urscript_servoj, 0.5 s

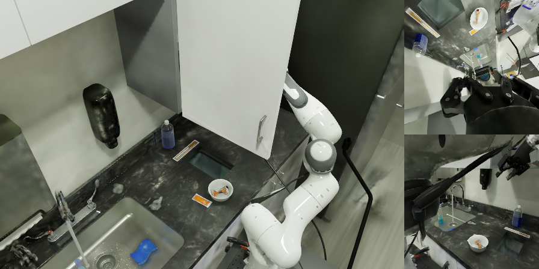R joints 67 -63 -74 -83 -16 73 -64, 406 -318 422, 19 69 -70, -85 47 23, 66. Camera -178 678 1419, 41 -59 -70, -82 -57 0
servoj([1.1724, -1.1053, -1.2987, -1.4399, -0.2837, 1.2778, -1.1144])
rq_move(64)

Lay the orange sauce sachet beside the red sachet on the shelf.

servoj([1.2271, -1.3496, -1.4123, -1.6440, -0.3890, 1.1202, -1.5340])
